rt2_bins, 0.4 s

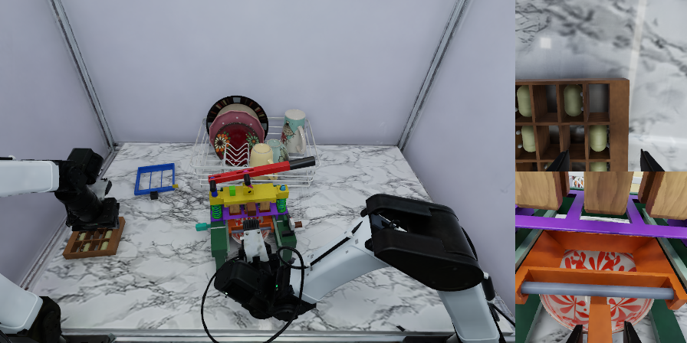R 231 11 61, 95 11 -30, 14 -99 7, 29. L 292 403 57, 27 3 -96, 13 -99 0, 54. Camera -186 11 652, 77 -1 -64, 0 -100 2

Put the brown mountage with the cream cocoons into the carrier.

0 128 128 128 128 128 128 173 130 129 120 130 130 131 105
